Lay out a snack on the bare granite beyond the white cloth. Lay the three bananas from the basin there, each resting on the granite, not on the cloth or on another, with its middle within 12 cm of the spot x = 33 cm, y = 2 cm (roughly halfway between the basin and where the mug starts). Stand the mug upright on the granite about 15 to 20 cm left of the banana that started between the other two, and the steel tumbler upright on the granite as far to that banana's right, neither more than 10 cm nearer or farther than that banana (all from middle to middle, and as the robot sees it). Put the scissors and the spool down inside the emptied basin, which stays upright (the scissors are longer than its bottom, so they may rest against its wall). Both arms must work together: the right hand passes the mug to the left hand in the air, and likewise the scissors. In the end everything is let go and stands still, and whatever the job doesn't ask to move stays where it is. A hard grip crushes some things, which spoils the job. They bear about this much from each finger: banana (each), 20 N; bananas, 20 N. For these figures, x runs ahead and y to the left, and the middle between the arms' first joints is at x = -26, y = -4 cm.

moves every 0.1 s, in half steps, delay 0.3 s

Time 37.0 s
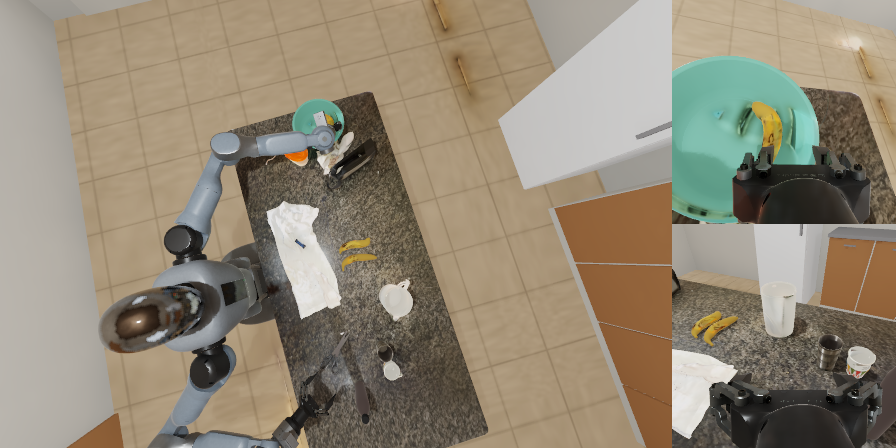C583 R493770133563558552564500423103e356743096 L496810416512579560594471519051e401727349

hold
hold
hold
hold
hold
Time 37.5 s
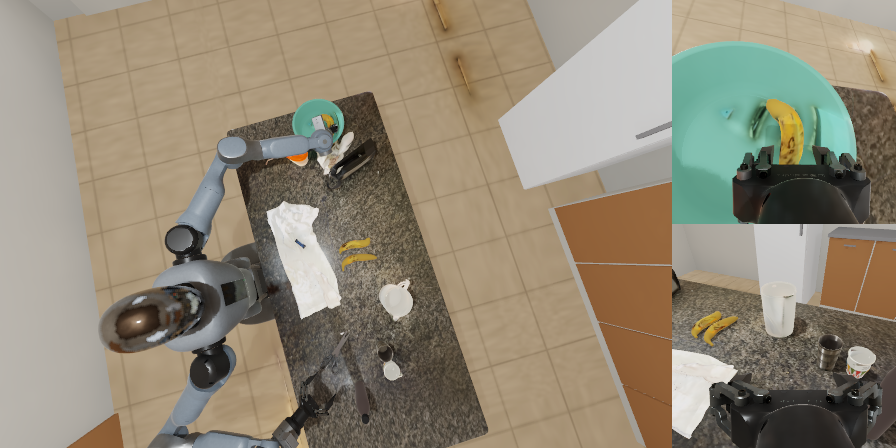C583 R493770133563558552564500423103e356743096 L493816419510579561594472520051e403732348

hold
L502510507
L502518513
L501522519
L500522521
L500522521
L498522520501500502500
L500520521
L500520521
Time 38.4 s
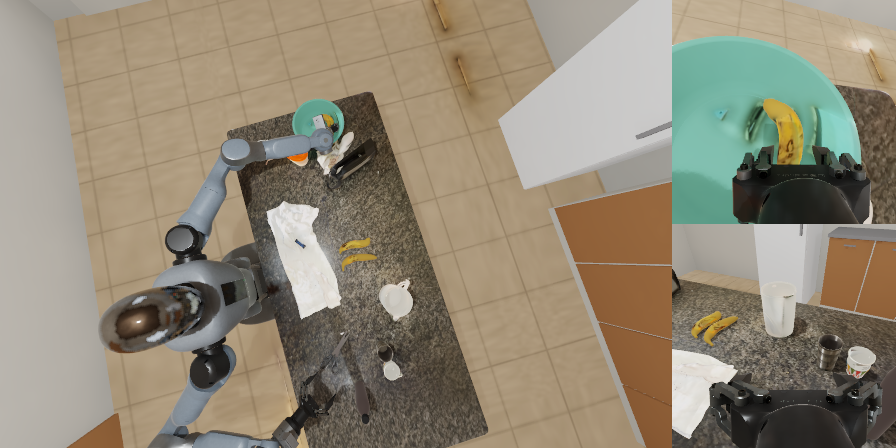C583 R493770133563558552564500423103e356743096 L494821422511579561594472520051e405734347

L497518518
L496514513
L499512510
L501512511500502500500
L500508506500502500495
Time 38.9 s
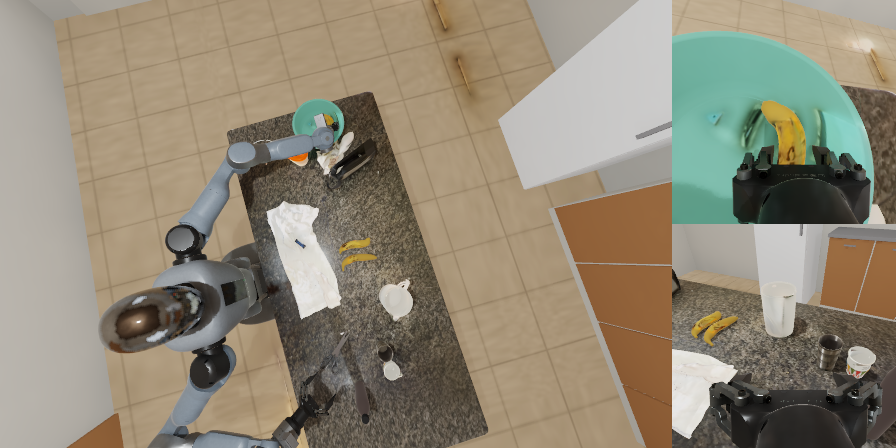C583 R493770133563558552564500423103e356743096 L494825426510578561594472520051e409737345

L497504503500500500495
L500500500500500500491
L500500500499500502491
L500500500499500502491
L500500500500500500491
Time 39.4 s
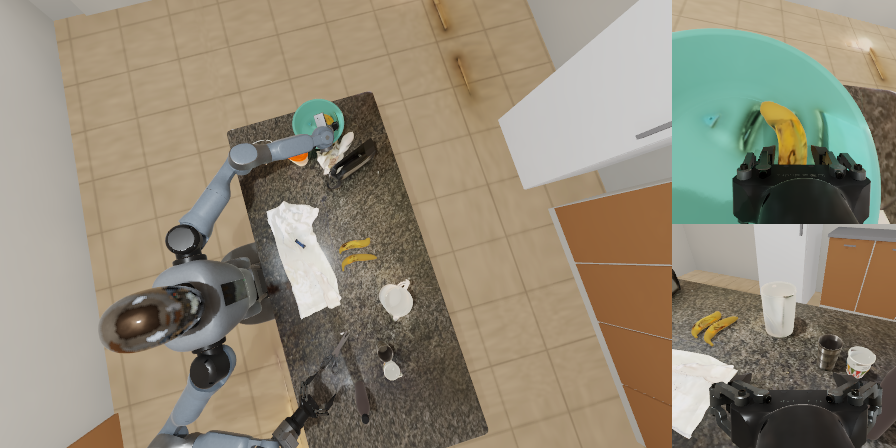C583 R493770133563558552564500423103e356743096 L494826428511578561594472519045e410738344

L500500500500500500491
L500500500500500500491
L500500500500500500491
L500500500500500500491
L500500500500500500495
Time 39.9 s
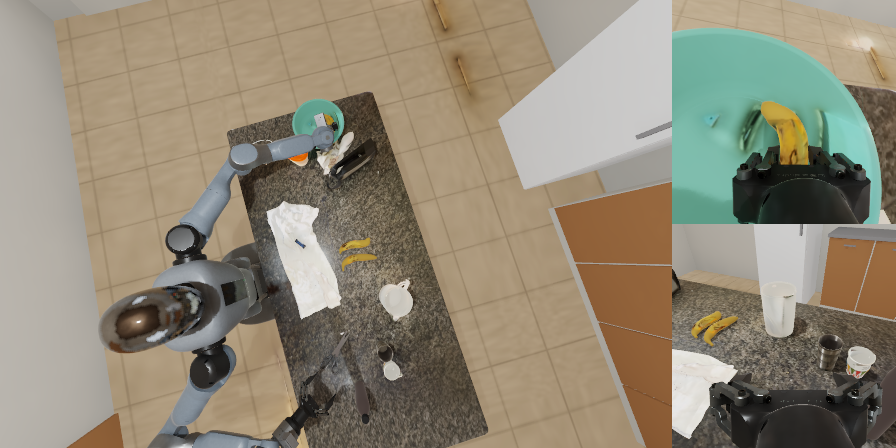C583 R493770133563558552564500423103e356743096 L494827428511578561594473519035e410738344

L500500500500500500495
L494490500500500500495
L490480499500500500506
L490470499
L493470496
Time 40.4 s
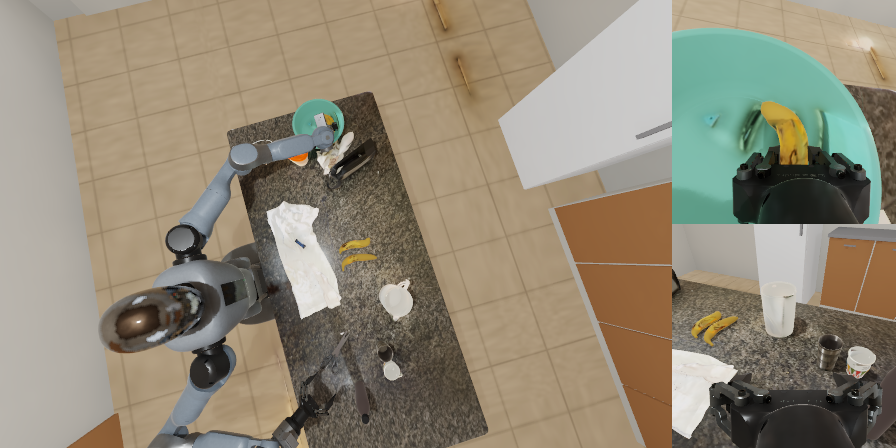C583 R493770133563558552564500423103e356743096 L494826427511579561594473519034e409737345

L493472496
L491472495
L495482496
L501492498
hold
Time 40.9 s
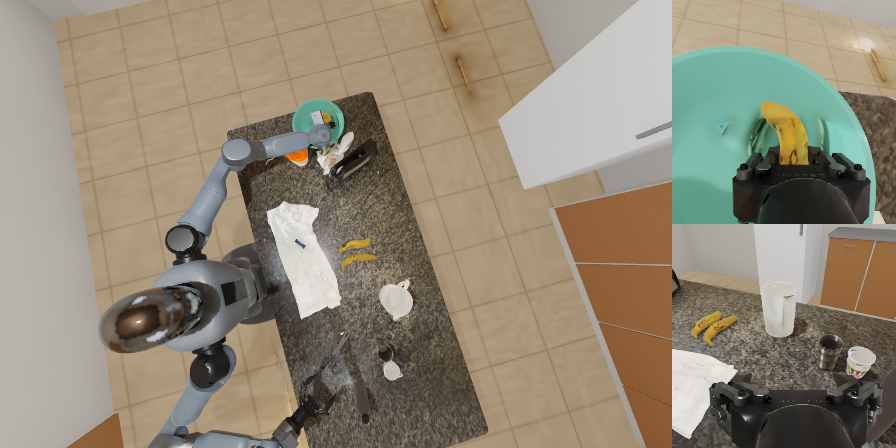C583 R493770133563558552564500423103e356743096 L490820427510579561594473519034e404734347

hold
hold
L507466498501500498500e492488506
L518386489498504491500e468460516
L528288477499508483500e436434527
L519228470503510476500e417428525
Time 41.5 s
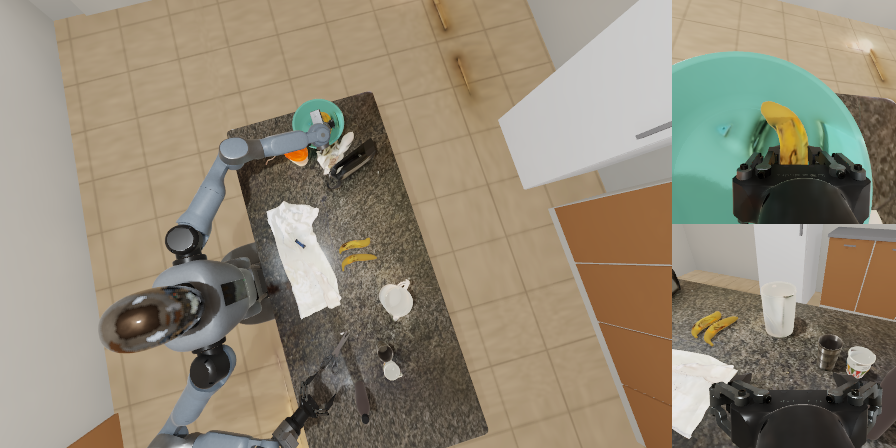C583 R493770133563558552564500423103e356743096 L490818427510579561594473519034e400730349

L505242462507510477500e419440520
L493324469506508485500e445464511
L499426481504506493500e476486503
L502488492
hold
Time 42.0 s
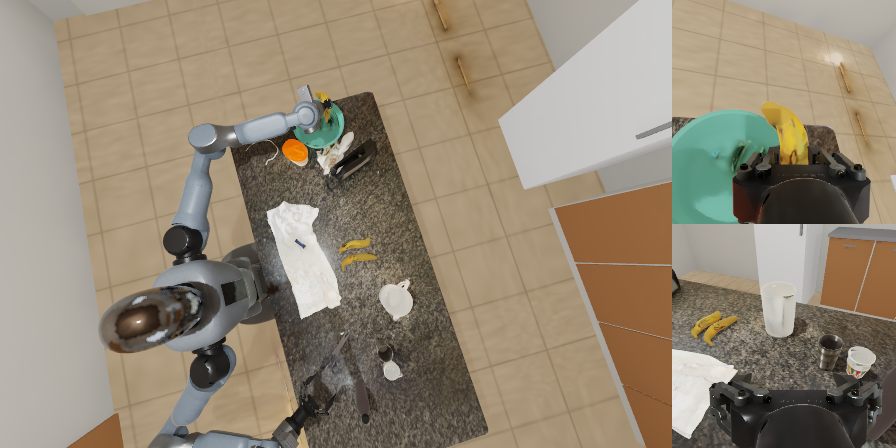C583 R493770133563558552564500423103e356743096 L490763422525574562590459513034e387719353

hold
hold
L524504484504510501500e507500498
L582522435515534506500e522502496
L651554351523568513500e542506494
L698600244526602516500e557512490
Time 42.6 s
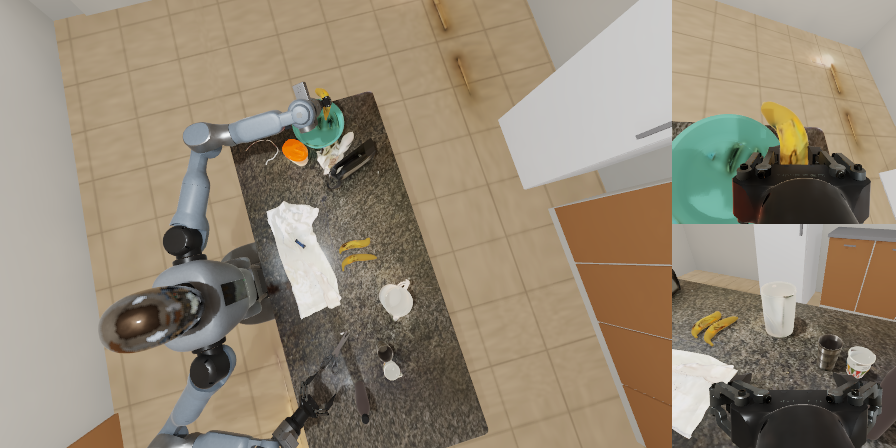C583 R493770133563558552564500423103e356743096 L492762420527573563590458510034e386718353

L619574317514566510500e535510494
L589604264508574515500e538512491
L584638162508606515500e550514486
L549624216502580515500e543514488
L485622222495574517500e537514488
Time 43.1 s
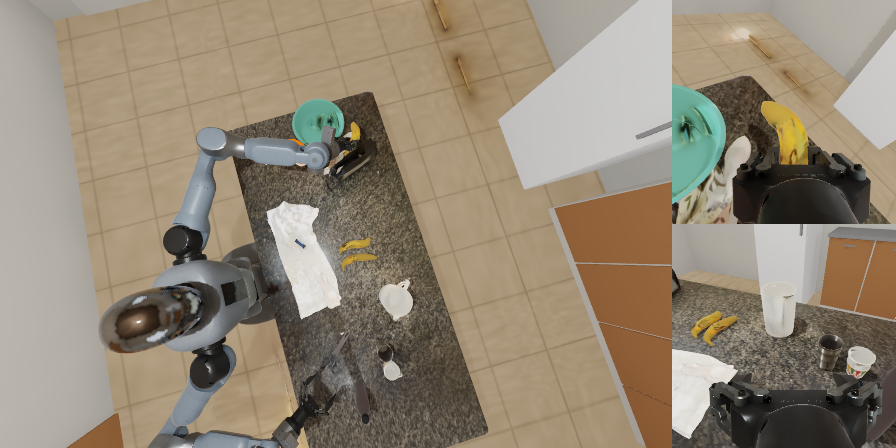C583 R493770133563558552564500423103e356743096 L526777378557566549580469448034e395720351

L447620194491586516500e538514486
L445602252490564518500e535514488
L431570325492544514500e524512490
L449540378494534507500e516506494
L456536410496524507500e512506495
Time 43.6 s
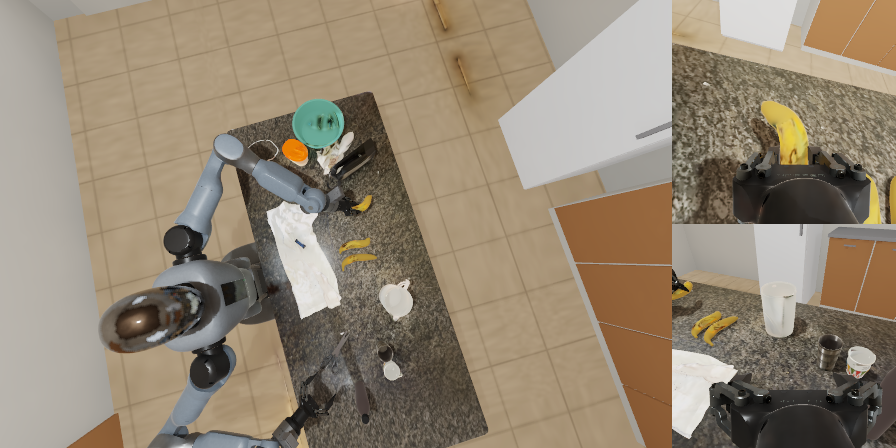C583 R493770133563558552564500423103e356743096 L525811299564577496525474407034e404723348

L486510483
hold
hold
hold
hold
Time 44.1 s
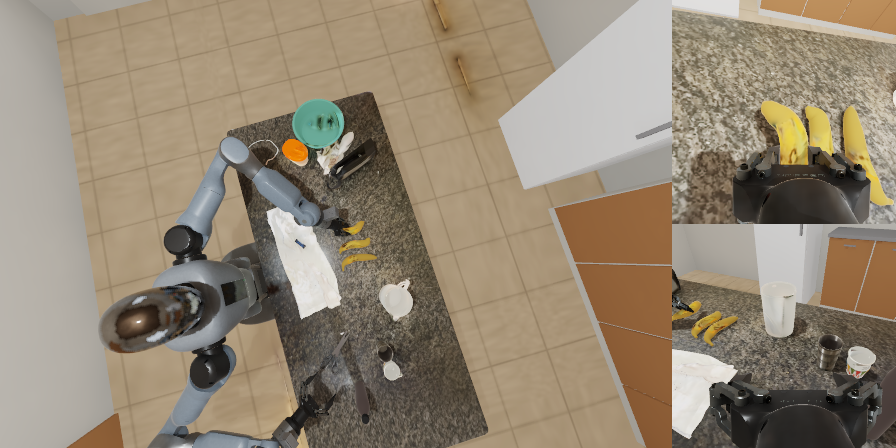C583 R493770133563558552564500423103e356743096 L518816284560578485512472405034e407725347

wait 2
L502510501
L502522501
L500530500
L498532499
L500530500e517490493
L500528500e519486491
L503518503
L504512501
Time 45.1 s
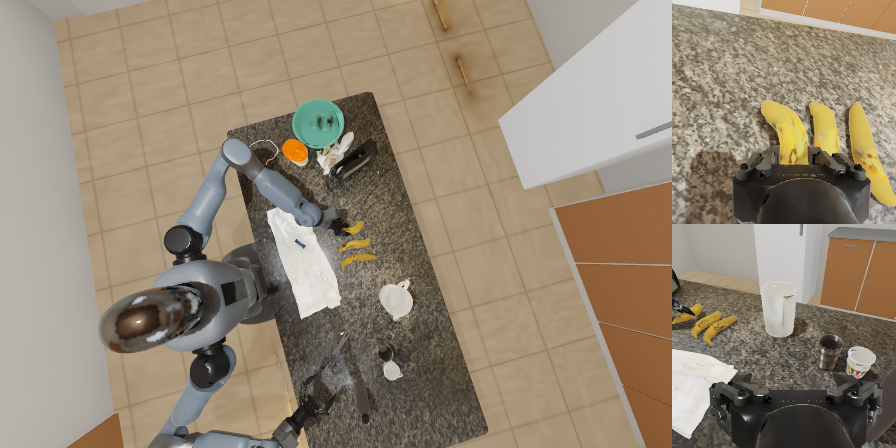C583 R493770133563558552564500423103e356743096 L518822284560578485512472405034e408726347

L502514499
L501518498
L500512500499500502518e510492495
L499506502499500502518e507490496
L504500501500500500513
